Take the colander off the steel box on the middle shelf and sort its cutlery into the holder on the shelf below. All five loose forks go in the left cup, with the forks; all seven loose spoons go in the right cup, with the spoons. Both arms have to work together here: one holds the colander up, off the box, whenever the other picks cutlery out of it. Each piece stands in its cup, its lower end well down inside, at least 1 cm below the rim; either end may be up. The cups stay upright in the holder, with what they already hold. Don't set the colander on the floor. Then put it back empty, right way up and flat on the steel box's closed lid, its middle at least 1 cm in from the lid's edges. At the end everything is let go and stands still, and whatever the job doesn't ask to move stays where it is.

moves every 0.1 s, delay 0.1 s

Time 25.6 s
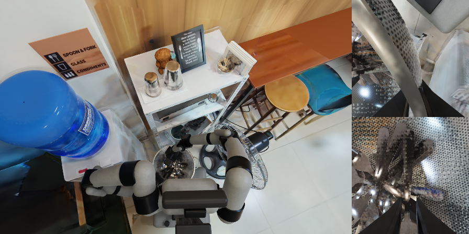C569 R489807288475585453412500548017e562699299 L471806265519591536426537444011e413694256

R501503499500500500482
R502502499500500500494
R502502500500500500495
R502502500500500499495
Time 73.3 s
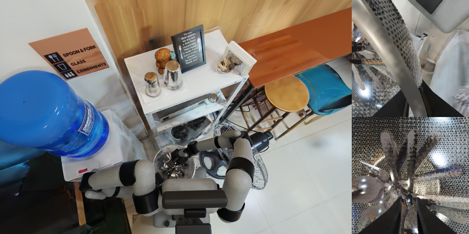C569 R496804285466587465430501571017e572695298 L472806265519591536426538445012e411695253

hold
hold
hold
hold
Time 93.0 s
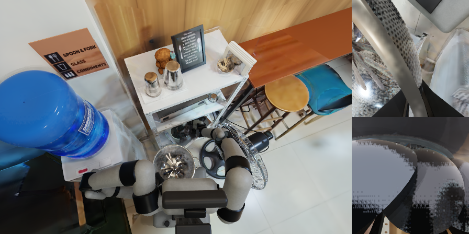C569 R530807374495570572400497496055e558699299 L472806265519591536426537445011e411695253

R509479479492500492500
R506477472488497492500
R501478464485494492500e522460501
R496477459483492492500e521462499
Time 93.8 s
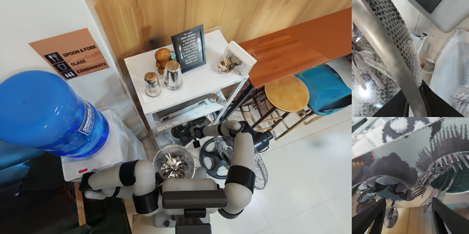C569 R526795339502594534405512472055e567673302 L472806265519591536425537445011e411694253

R474475454481487493500e494483501 L509493503500503499490
R470475454482488494500 L511491504500504499490
R472476454482488492500 L512491503500504499490
R466478453482487493500 L514491503500505499490
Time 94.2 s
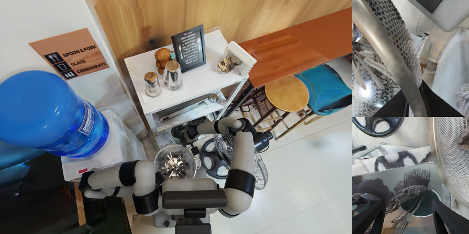C569 R519786318510599506413512452055e563666302 L473804266519591535423537447011e411693254

R463480452482487493500 L514491503500505499490
R468487453483488493500 L513491503499504499490
R469492457485489494500 L511492503499504499490
R475500460488491495500e476520504 L509494502500503499490e498498496
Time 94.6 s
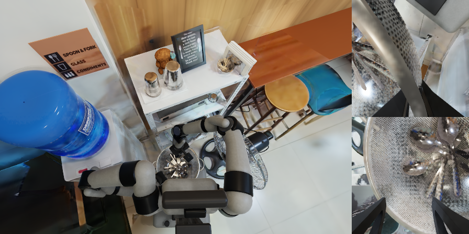C569 R507779299523596485425507435055e551666304 L477801267521592534421537451011e411692255

R477507461489492496500e479525502 L507496501e497499495
R484511469491495498500 L504498498
R488512477493497498500 L501499497
R495507487496499499500 L501499498
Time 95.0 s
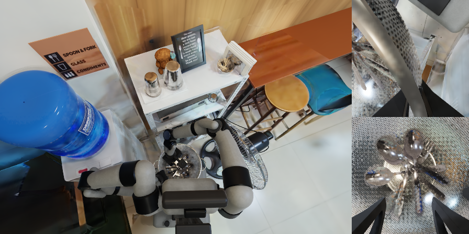C569 R499782285529592474432501427055e543674304 L479799268522591534420537453011e411692254

R499503494 L502499498
L503499497
L503499497
L502499499
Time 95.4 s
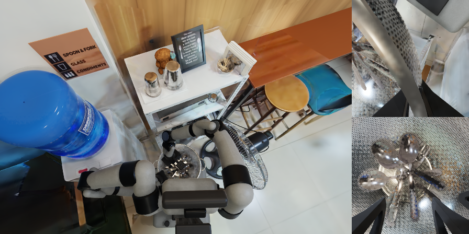C569 R499783283530591472432500427055e541677304 L479800268522591534420537453011e411691254

hold
hold
hold
hold
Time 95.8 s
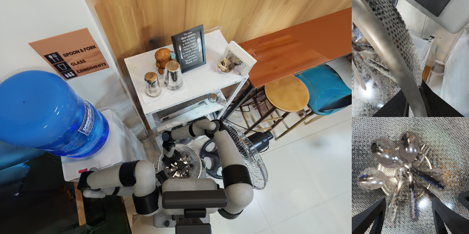C569 R499783283530591472432500426055e541678304 L479799268523591533420537453011e411691254

hold
R501511497499498498467
R503522494498497497467
R502530492497497498480
R501532493498497498500
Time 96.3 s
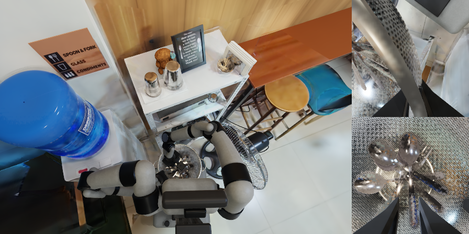C569 R500788282533590471433500425021e539682304 L479799268523591533420537453011e411691254

R500527496
R498521495
R498510498
R499504499
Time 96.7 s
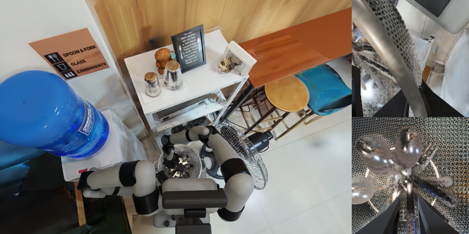C569 R501798280535589471435501424021e537690302 L479799268523591533420537453011e411691254

Re502505499
hold
hold
R502500502
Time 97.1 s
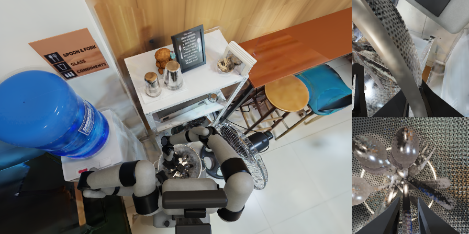C569 R500799279535589471435500424021e537692301 L479799268523591533420537453011e411691254

hold
R501500502
hold
hold
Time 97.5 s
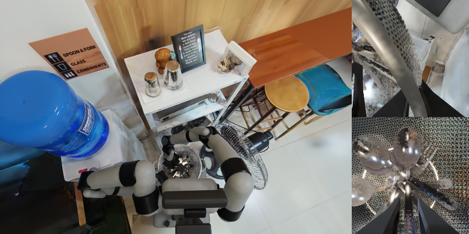C569 R501799280535589471435500424021e537692301 L479799268523591533420537453011e411691254

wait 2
R499503501
R499506502
R498508501
R498508499
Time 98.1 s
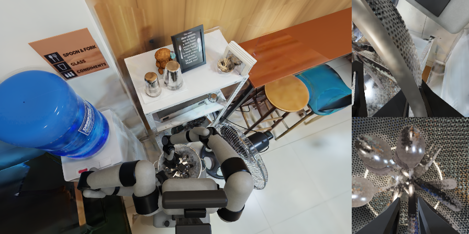C569 R502800281536589471435502424021e537693301 L479799268523591534420537453011e411691254

R496506497
R496505498
R497505499
R498504499 L501499501
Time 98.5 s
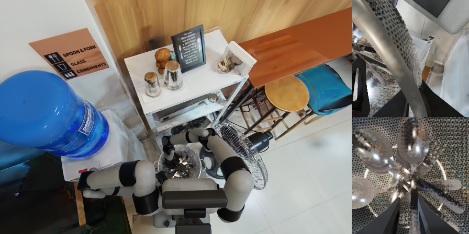C569 R501802281536589471436501423021e537695301 L479800267522592533420537453011e411691254

R498503499500500500478 L502499502
R498502500500500500478 L502498502
R499502501500500500491 L502498502
L502499502
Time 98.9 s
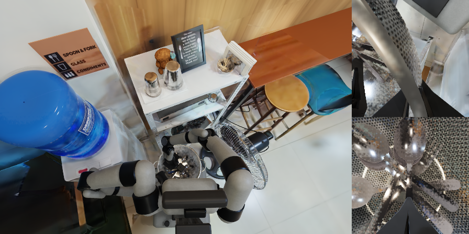C569 R501803280536589471436500423000e536696300 L479800267522592533420536453011e411691254

R499502501 L501499502
R499501501 L501499501
R499497501
R499492501
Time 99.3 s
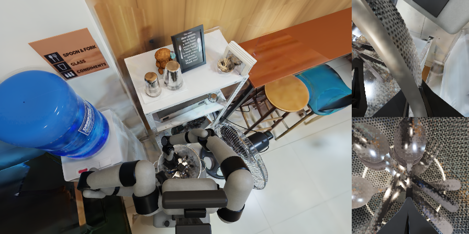C569 R501803280536589471436500423000e536696300 L479800267522592533420536453011e411691254

R498486500
R500483500e508489505
R502489502e508494503 L496503498
R502496501 L496503498
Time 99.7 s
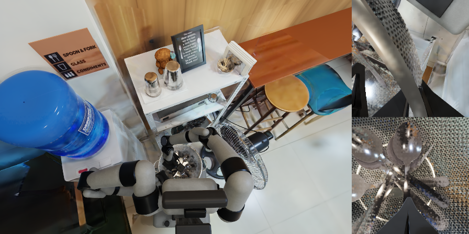C569 R500799280535589471437500423000e537693301 L480799268524591534421538453011e411691254

R501498500 L496503498
R499498499 L497502498
R499498499 L498502498
R500498499 L499501499
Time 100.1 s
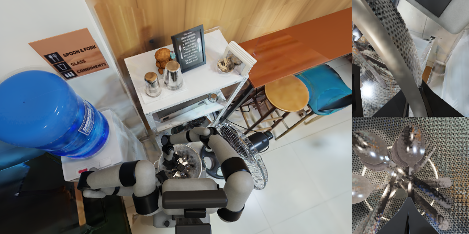C569 R500799280536589471436500423000e538693301 L480799268523591533420538453011e411691254

R499498499
hold
hold
hold
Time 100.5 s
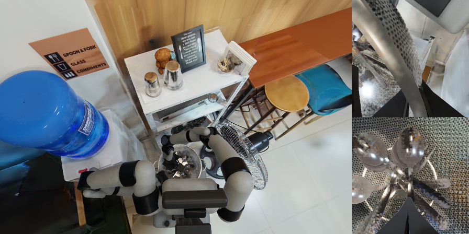C569 R500798280536589470436500423000e538693301 L479799267523591533420537453011e411691254

hold
R496501503502500503523
R493503506504500505523
R491505508505500506517
R492506507505501506500
R495503504503501503500
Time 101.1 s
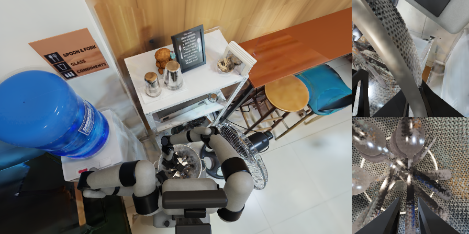C569 R497799282530592475436500423021e539693302 L479799267523591533420537453011e411691254

R499501501
hold
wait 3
R499503502
R499506502
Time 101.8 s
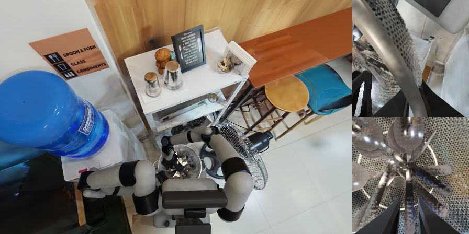C569 R497800282528593476435500424021e540693302 L479799267523591533420537453011e411691254

R500509501
R498509497
R497508494
R498507496
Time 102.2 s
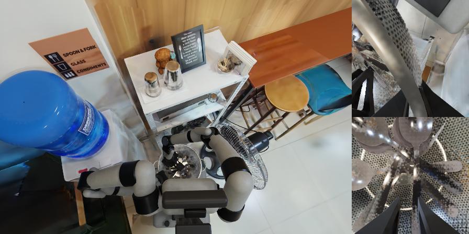C569 R497802285528593478435502424021e539694301 L479799267523592533420537453011e411691254

R499505497
R499504497
R499503498499499501478
R499502498499499501478
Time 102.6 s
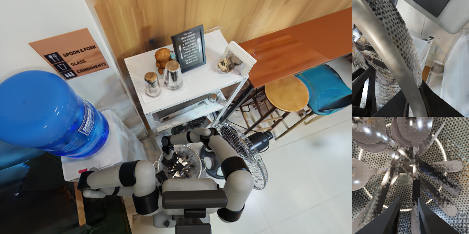C569 R496803284528593477435501424015e539695301 L479799267522592533420537453011e411691254

R500502499500500500491
R500502498
R500501498
R499501498
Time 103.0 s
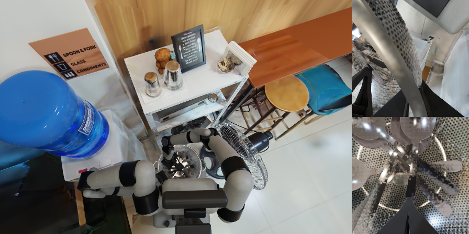C569 R496804284528593477435500424000e539695301 L479799267522592533420537453011e411691254

R499496499
R500491499
R500486500
R502483502
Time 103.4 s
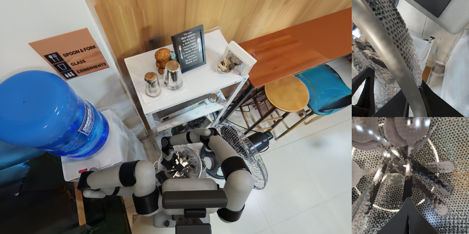C569 R495802282527593476436499423000e539695301 L480799267523591533420537453011e411691254

R505490505 L498501500
R503496504 L498501500
R501498503 L498501500
R501498502 L498501500
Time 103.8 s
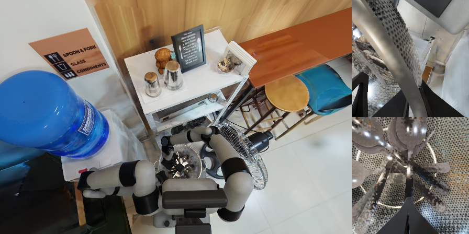C569 R496799282528593476436499423000e540692302 L480799267523591533420538453011e411691254

R501498502
R501498502 L498501500
R501499502
hold
hold
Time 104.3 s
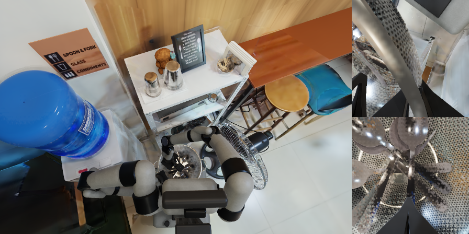C569 R496799283528593476436500424000e540692302 L480799267523591533420537453011e411691254

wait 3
R498502499503502503522
R497504499505504506522
R501507500503502504516
R504510502
R501511501
